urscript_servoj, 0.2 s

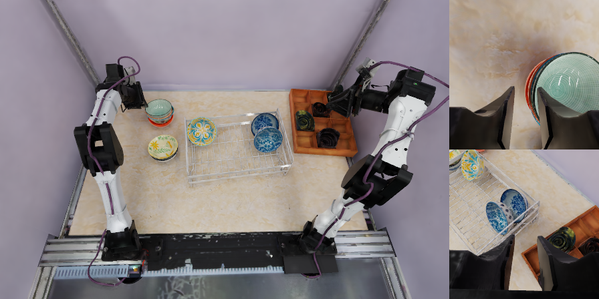R joints -32 104 117 -83 -70 -68, 383 -364 338, 59 74 -32, 78 -63 -2, 30. L joints 7 133 120 -39 13 -6, 574 329 109, 62 -15 -77, 6 -97 24, 25. Camera -137 7 924, 51 -3 -86, -3 -100 2
servoj([-0.5586, 1.8108, 2.0468, -1.4524, -1.2292, -1.1895]) # right
rq_move(172) # right
servoj([0.1184, 2.3143, 2.0926, -0.6787, 0.2233, -0.1050]) # left
rq_move(184) # left

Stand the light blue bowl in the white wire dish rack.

rq_move(171) # right
servoj([0.1093, 2.2931, 2.0389, -0.6401, 0.2346, -0.1105]) # left
